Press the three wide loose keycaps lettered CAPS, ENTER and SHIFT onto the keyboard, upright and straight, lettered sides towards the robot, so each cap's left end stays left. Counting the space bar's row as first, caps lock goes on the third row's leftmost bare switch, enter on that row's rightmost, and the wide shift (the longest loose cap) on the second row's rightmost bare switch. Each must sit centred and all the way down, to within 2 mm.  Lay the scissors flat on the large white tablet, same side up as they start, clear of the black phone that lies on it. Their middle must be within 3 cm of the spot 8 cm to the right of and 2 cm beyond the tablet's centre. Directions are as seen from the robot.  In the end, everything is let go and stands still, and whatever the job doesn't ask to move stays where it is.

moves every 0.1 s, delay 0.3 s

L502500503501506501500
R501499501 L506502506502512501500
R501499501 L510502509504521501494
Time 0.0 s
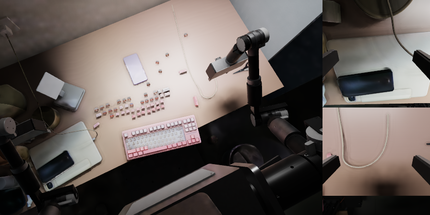C577 R566735343499600502590500543082e604722290 L370731271499600504590499544082e393716206

L514502512506528501494
L516502515508534500493
L518502517509540500494
L519502517508541499492e486497491
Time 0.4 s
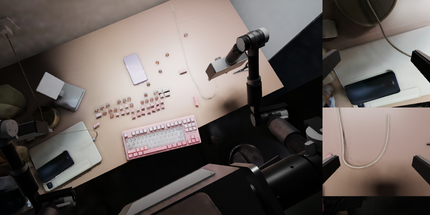C577 R566735343499600502590500543082e604722290 L373731275499599510598499520078e391716204

L519502517508541497493e487495496
L519503517508540494492
L519503516507540494493
L519503516506540493492
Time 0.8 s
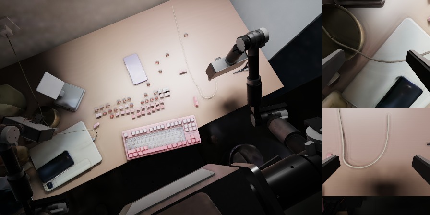C577 R566735343499600502590500543082e604722290 L381731283510597522591500458067e384714200

L520504515504540491493
L521506514503541490492
L522508513502541490493
L523511512500540490500
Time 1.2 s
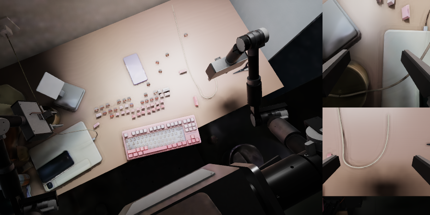C577 R566735343499600502590500543082e604722290 L390731290534593518547500411055e377709203

L525514511498540490500
L526517508496540490500
L527519506495540490500
L528523501495535492500
